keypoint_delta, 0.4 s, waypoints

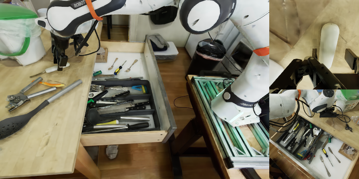R -346 433 509, -35 92 -17, 59 8 -80, 52. Camera 457, 6 75 66, 100 -7 0

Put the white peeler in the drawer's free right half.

R495508502496497495490499502
